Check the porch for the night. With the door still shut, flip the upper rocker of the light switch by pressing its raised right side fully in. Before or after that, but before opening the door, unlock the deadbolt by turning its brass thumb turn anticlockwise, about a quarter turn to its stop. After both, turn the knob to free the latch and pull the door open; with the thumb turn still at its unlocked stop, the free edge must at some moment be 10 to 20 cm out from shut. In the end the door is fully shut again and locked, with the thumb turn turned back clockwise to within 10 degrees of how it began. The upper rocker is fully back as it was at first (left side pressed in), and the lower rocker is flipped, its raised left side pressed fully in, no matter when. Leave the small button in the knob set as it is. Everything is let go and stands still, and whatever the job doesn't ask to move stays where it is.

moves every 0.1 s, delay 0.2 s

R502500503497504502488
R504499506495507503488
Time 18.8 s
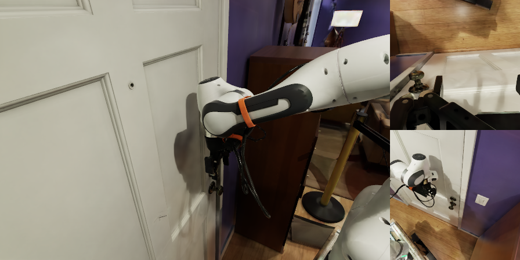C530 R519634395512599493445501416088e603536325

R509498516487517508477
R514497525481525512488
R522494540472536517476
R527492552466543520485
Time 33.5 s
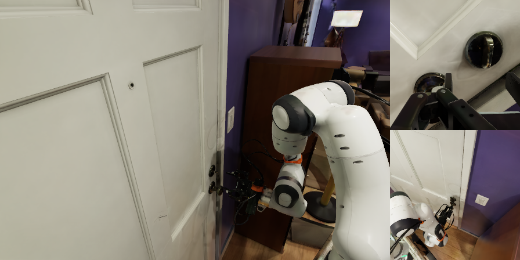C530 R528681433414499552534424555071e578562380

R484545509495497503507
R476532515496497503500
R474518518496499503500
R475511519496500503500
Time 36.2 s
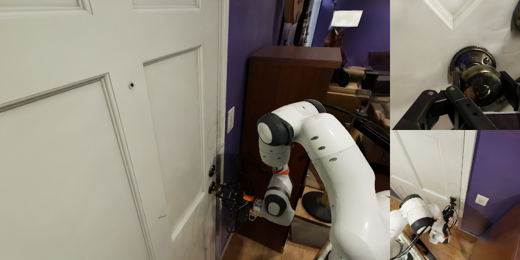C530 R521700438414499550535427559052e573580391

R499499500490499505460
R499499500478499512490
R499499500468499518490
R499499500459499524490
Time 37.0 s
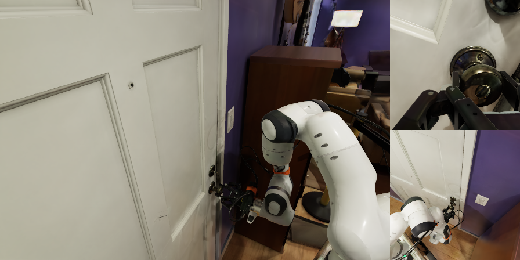C530 R520700437414499550549471582052e578580393

R499499500469500517490
R502499498481500510490
R504499497488500506490
R512499491493501503490
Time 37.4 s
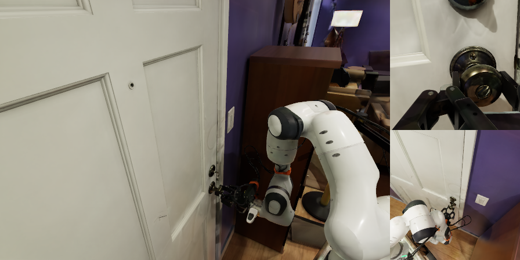C530 R520700437414499551550513585052e583580395

R520499486495503502490
R533499477496505501490
R546499468497507501490
R558499459497509501490
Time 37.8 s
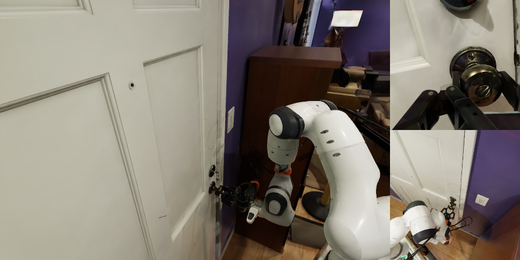C530 R521700436414499551550519584052e585580396

R565499452497510501490
R564499451497510501490
R559498453497510501490
R546498462497507501490
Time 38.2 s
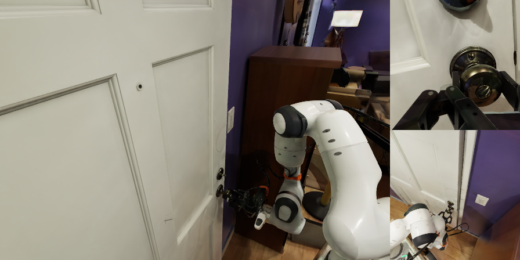C530 R531700429417499556555519581052e589580397

R534498472498505501490
R519498483498503502490
R509498491
R503498496
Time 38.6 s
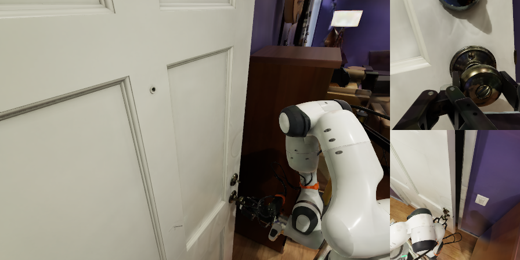C530 R544700419422501562561520577052e595581398

R502498497
R502498497
R502498497
R502498497
R502498497
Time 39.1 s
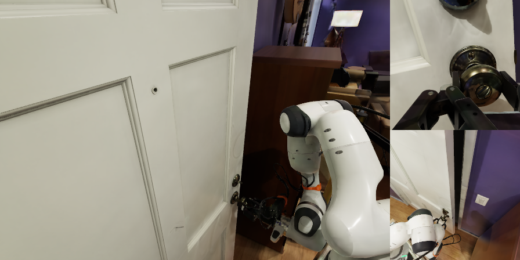C530 R546700418422501563562520576052e596581399

R502498497
R502498497
R501498498
R501498498
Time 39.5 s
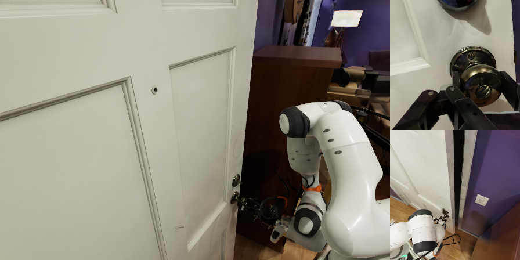C530 R546700418423499563562521576052e596582399

R496498502
R492498505500498500490
R481498513500497500490
R471498522500495500490
R457498532500492500490
R444498542500490499490
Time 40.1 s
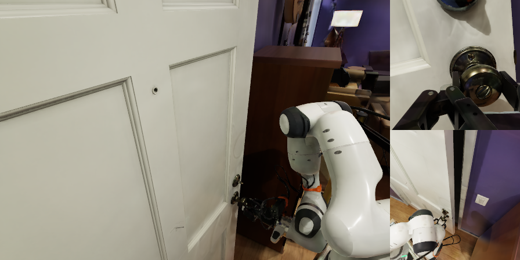C530 R546700418422499563561521576052e596582399

R438498546500490498490
R435498546501490497490
R442498540501491497490
R450498534501493497490
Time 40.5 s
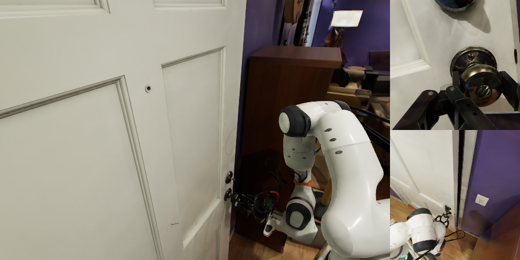C530 R537700425418498558556524579052e594581398

R461498525501495497490
R470499519501496497490
R477499514501498497490
R481499511501498497490
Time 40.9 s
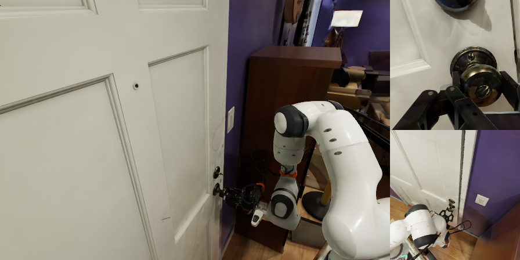C530 R524700434414498552550523584052e589580397

R481499511501499497490
R480499511
R479499512501498498490
R478499513501498498490
